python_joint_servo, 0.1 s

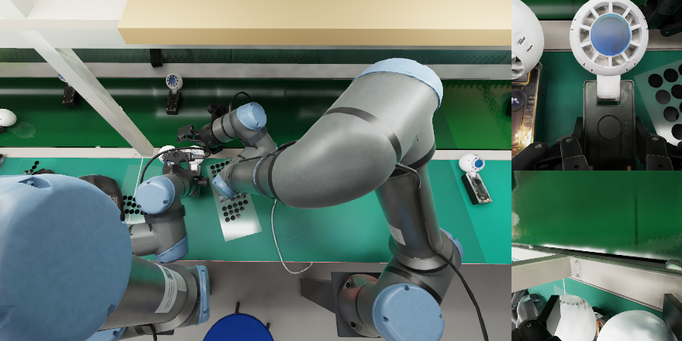R joints -40 -133 -106 12 116 64, 481 239 52, 6 76 -65, -5 -65 -76, 88. L joints -80 -97 -161 16 85 8, 369 216 27, 48 0 -88, 0 -100 0, 44. Camera 79 -2 764, 40 1 -92, 1 -100 0
right.servo_j([-0.702, -2.313, -1.852, 0.212, 2.030, 1.111])
right.gripper.move(0.088)
left.servo_j([-1.389, -1.698, -2.807, 0.286, 1.487, 0.141])
left.gripper.move(0.044)

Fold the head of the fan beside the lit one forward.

right.servo_j([-0.696, -2.257, -1.860, 0.170, 2.030, 1.116])
left.gripper.move(0.004)
